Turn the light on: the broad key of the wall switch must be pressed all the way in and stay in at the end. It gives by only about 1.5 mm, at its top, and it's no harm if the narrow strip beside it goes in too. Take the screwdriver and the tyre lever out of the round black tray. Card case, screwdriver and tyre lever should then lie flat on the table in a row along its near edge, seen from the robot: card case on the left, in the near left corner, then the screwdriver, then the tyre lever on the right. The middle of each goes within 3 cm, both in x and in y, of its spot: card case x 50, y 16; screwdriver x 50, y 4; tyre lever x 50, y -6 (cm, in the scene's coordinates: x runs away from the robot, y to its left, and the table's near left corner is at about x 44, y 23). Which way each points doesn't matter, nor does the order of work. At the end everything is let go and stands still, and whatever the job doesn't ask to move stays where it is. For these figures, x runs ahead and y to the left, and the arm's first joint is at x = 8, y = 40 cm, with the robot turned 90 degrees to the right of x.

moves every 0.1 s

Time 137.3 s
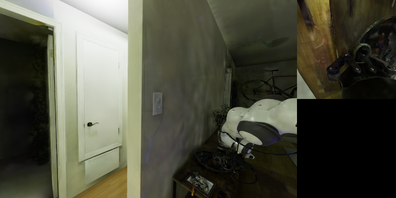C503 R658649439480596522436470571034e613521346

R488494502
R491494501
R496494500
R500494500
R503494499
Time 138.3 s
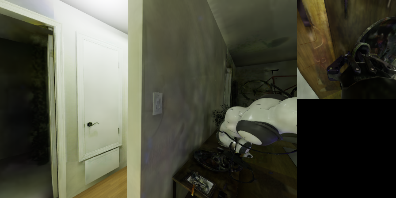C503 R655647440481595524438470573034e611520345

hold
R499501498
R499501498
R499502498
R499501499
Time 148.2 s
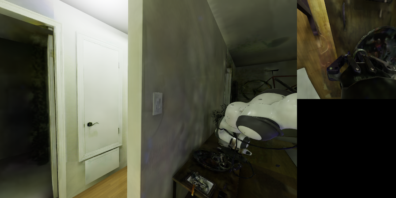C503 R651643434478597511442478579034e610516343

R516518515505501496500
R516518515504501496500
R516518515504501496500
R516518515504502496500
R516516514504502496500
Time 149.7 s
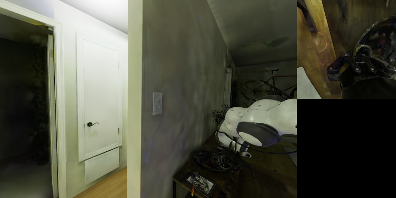C503 R654648439481597515443476578034e612522345

R502502499
R502502499
R502502499
R502502499
R502502499
R502502499
R502502499
R502502499
R504501501
R505501503
R507500504500500498500
R509499505
R510498505501500498500
R510497505
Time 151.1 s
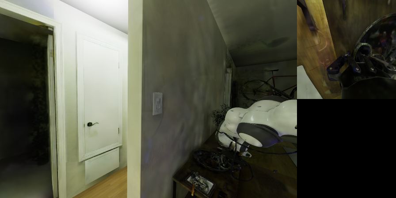C503 R656648440482597516442476578034e613522346

R510497504501500498500
R510496504501501498500
R508496502
R506496501
R504496501
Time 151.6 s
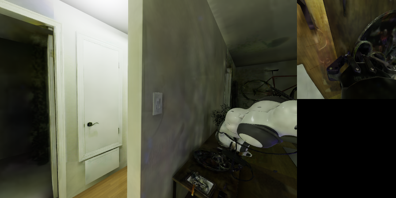C503 R658648441484597517442476578034e613523346

R504496500
R504496500
R503496500
R502497500
R500497499
R498498499
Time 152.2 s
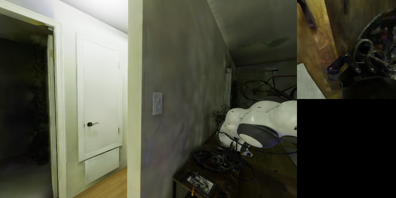C503 R659648441485597518442476578034e613523346

R497498499
R497499499
R497499499
R497499499
R497499499
R497499499
R497499499
R499498500500499500500
R501497501501498499500
R503497502
R505496504502497499500
R506496504503496498500
R507496505503496498500
R508497506504496498500
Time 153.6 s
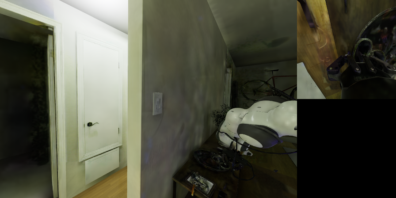C503 R660647442485597518441477577034e613523346

R508497507504496498500
R507497507504497498500
R506498506504497499500
R505498505503498499500
R505499505503498499500
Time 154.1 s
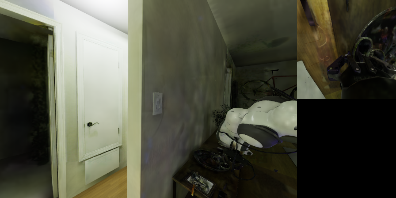C503 R661646442486597519439477576034e613523346

R504499505503498499500
R504499505503498499500
R504499505
R503500503
R502500502
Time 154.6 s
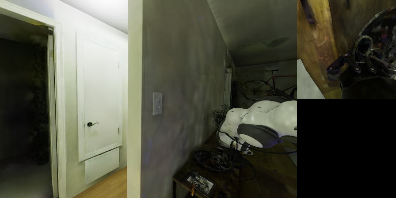C503 R662646443487597520437476574034e613523346

R501501502
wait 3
R497500498499501502500
R494498495498502503500
R491498492498502504500
R489499490497502505500
R487499488497502505500
R486502488497502506500
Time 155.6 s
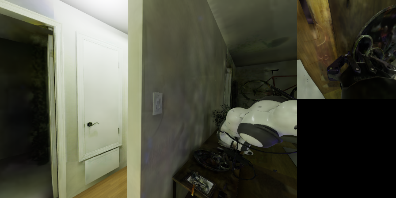C503 R662646443486597521438475574034e614523346

R486504488497501506500
R487507488497501506500
R488509489497501507500
R489509489497500506500
R489509489497500505500
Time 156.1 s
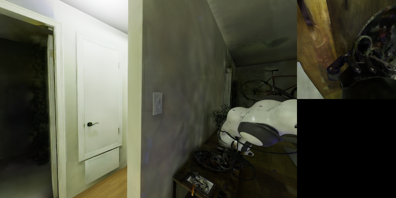C503 R661646443484596522440473575034e615522346

R489508489497499504500
R489508489497499504500
R489508489497499504500
R489508489497499504500
R489508489497499504500
R489508489497499504500
R489508489497499504500
R489508489497499504500
R489508489497499503500
R489508489497499503500
R489508489497499503500
R494505493498499502500
R498501497499498501500
R499496497
R499491497
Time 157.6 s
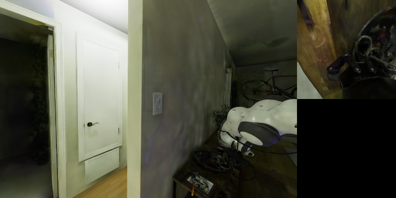C503 R661646443483596522440472575034e615522346

R496490493
R492490489
R490493487497499502500
R488495484497499503500
R488499485496499503500
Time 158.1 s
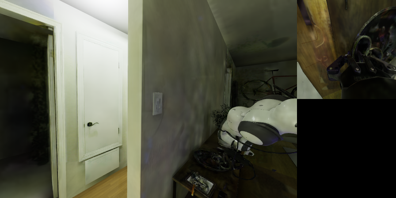C503 R661646443483596522440472574034e615521346

R488502486496499503500
R489501488496499503500
R490502489496499503500
R492503490496499503500
R493505490497499503500
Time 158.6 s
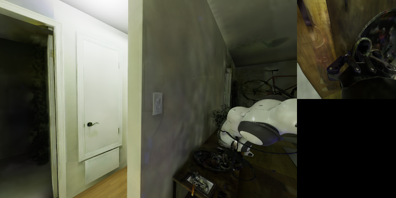C503 R660647442482596522440472574034e615521346

R494507491497499503500
R494506491497499502500
R495504492497499502500
R495503493497499502500
R495502494497499502500
R495502494497499502500
R495502494497499502500
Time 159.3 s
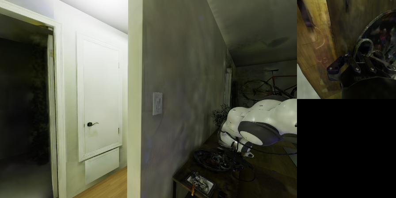C503 R659648441481596521440472575034e615522347

R495502494497499502500
R497501495
R499501496
R501500497
R502500498
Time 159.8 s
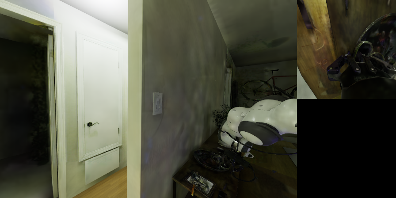C503 R658648441478596519440471575034e615522347

R502501498
R502501499
R502501499
R502501499
R502501499
R502501499
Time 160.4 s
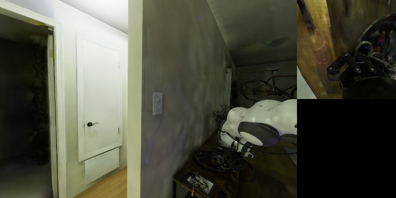C503 R658648440479596519440472575034e615522346

R502501499
R502501499
R502501499
R504501501501499500500
R506501503503498500500
R508501505504497501500
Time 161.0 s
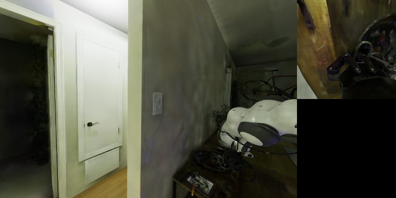C503 R658648440479596519440472575034e615522346

R509501506505496501500
R510501508505496502500
R510501509506496502500
R509501510506496503500
R507501510506496503500
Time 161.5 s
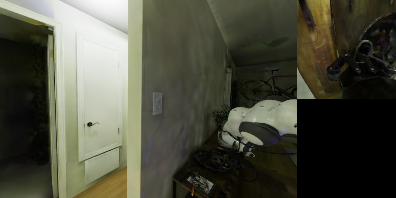C503 R661648441479596520437471572034e617522347

R506501511507497503500
R505501512507497503500
R503501511506497503500
R501501510506498503500
R500502510505499502500
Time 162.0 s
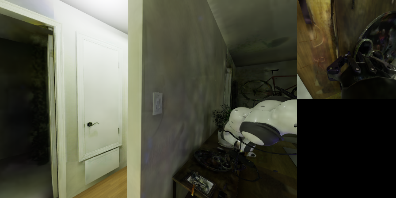C503 R663648442477595521435469569034e619522348

R499502509505499502500
R498502509505499502500
R498502509505499502500
R498501508504500502500
R498500507503500501500
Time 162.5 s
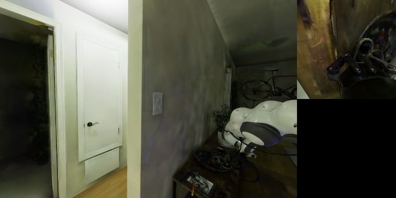C503 R663648443475594523435466568034e620523348

R498499505
R498498504
R498498503
R498497502
R498497501
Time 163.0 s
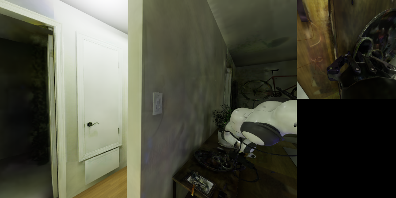C503 R663649444476594525435465567034e620523348

R499497500
R499498500
R499498499
R499498499
R499498499
R499498499
R499498499
R500498499
R500498499
R501498499
R501498499
R498496498
R495495497
R492496496500503501500
R491497495499504501500
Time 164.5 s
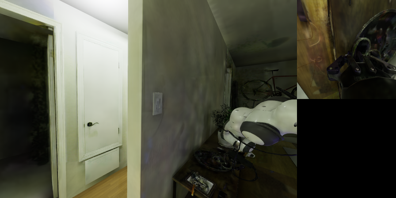C503 R662648445476594526435465567034e619523348

R491498493499505500500
R489498493499506500500
R487498493500506501500
R486498493500506501500
R485498494500505501500
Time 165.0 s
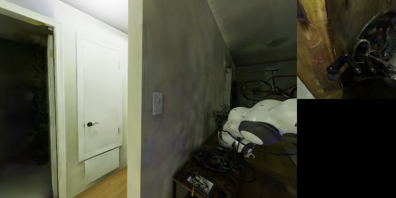C503 R660648444478594527439465571034e617522347

R484497494499505501500
R486497495499504502500
R489497497500503502500
R492497498
R494497498
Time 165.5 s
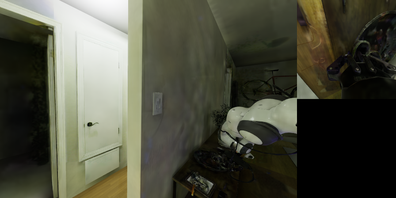C503 R658648443479594527441466573034e614521346

R494497499
R494497499
R495497499
R495498499
R496498500
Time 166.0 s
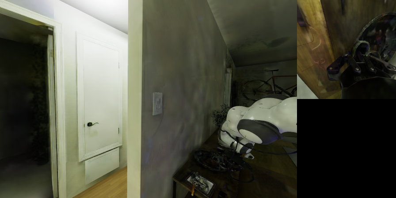C503 R657647442479594527442465574034e614520346

R498499500
hold
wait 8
R502496499500499499500
R503492496500499498500
R505486494499500496500
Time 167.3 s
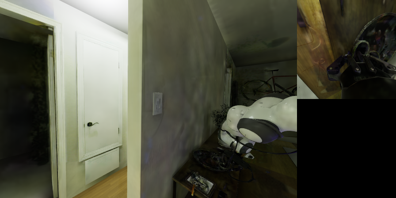C503 R656646442479594528443465574034e613519345

R506481493497500493500
R508472491495501489500
R509466490493502486500
R514469500492504485500
R519476510491506484500
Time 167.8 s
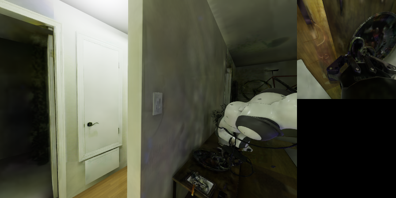C503 R659636443490596525441474577034e609515343

R525488516491506484500
R527498520492506486500
R527507521492505487500
R524513518492503489500
R520515515492502491500
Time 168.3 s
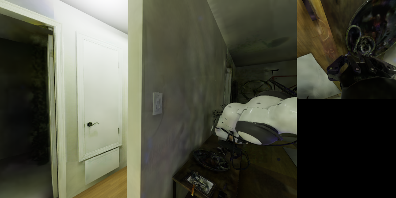C503 R665631450504598521444485582034e609519343

R517514512492502492500
R515513510493501493500
R513511508493501494500
R511511506493501494500
R511511505493501494500
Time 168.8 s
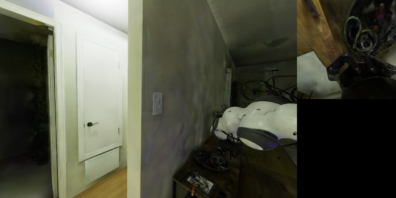C503 R668631454509598520446488583034e611524345

R511511505493501494500
R509511502493500495500
R508512499493500495500
R506512497493500496500
R505511496493500496500
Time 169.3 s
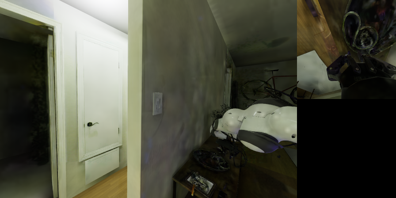C503 R670631457511598518447490584034e612527346

R505511495493499497500
R505511495494499497500
R505510496495499497500
R503508497497500498500
R501505499
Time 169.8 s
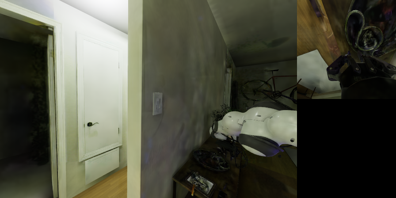C503 R671634455514598513446496584034e613530346

hold
R499498500
R500496500
R500497500
R499498499
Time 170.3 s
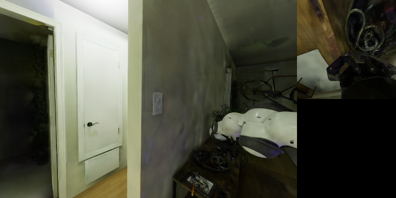C503 R672634456515598513446497584034e613531347

R498498499
R498498499
R498498499
R498498499
R498498499
R498499499
R498499498
R499500498
R499501498
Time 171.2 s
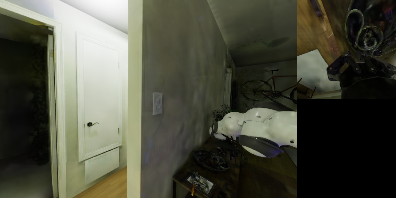C503 R671634456514598513446496584034e613530347

R499501498
R499501498
hold
hold
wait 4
R502503500504499501500
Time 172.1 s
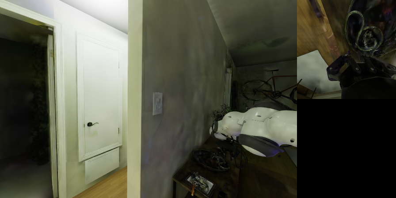C503 R671634455513598513447496584034e613529346

R503505500508499504500
R504507500512499506500
R505507500515499508500
R506505500514500507500
R506503501514500507500
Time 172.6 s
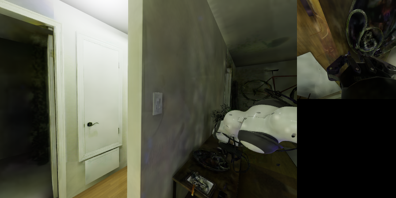C503 R672637455506597525446482582034e613527346

R507502502514500507500
R506500502511500505500
R506498502507501502500
R506496503504501500500
R505496504504502499500
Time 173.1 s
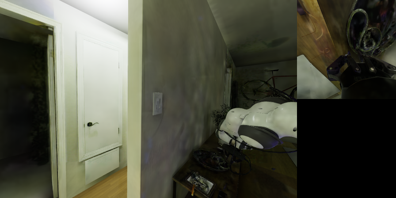C503 R672638454500595533447473580034e615524347

R505497503503502499500
R506498502503502499500
R506499501
R504499501
R502500501
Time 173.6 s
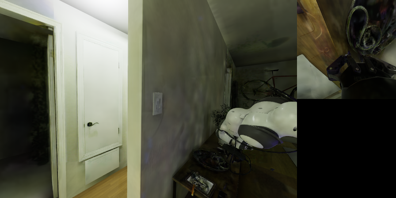C503 R673638455501594535448471580034e615524347

hold
hold
hold
R494495491496497503500
R488491481493496505500
R479489470490494508500
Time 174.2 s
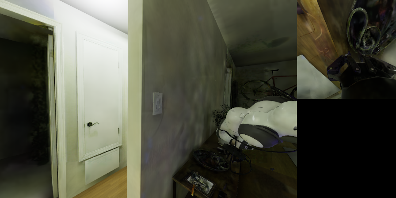C503 R672637454499594534447471580034e614522346

R472488461487493510500
R467490456487493510500
R465492454487494510500
R472501462489495508500
R479508470492497505500
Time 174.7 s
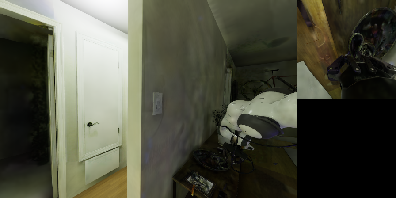C503 R661635443487596524445473579034e612514344

R488516480494498503500
R494521486495498502500
R499516492496499501500
R502515497
R505516500
